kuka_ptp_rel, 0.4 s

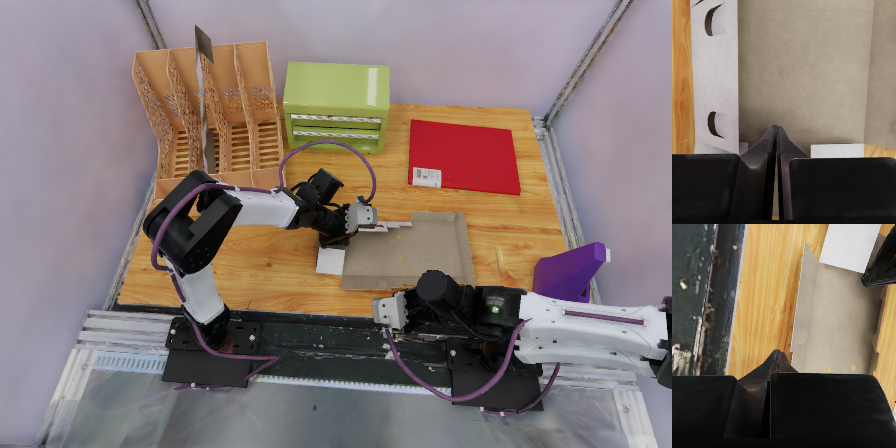R joints 75 43 17 -16 3 -39, 93 -84 78, 24 71 -66, 85 17 50, 0. L joints -38 100 49 -6 29 39, 252 24 30, 7 -68 -73, -100 -9 -2, 0. Camera -197 22 895, 50 3 -87, 7 -100 0

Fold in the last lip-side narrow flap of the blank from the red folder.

R: PTP_REL {A1 7.11, A2 8.93, A3 -4.99, A4 12.75, A5 10.12, A6 0.42}
L: PTP_REL {A1 0.07, A2 2.17, A3 -1.22, A4 3.47, A5 0.08, A6 -0.17}
